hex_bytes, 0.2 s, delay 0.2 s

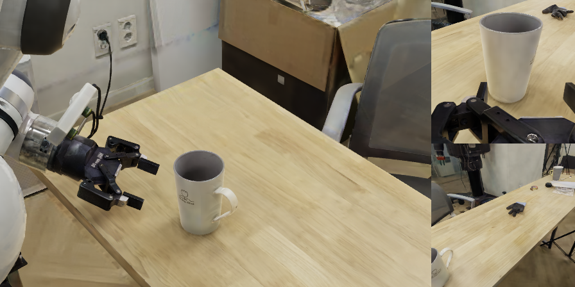R -108 737 859, 93 31 -20, -21 0 -98, 84. Camera 815, 0 60 80, 100 0 0

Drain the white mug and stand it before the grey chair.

7F98018E886280B7D4000
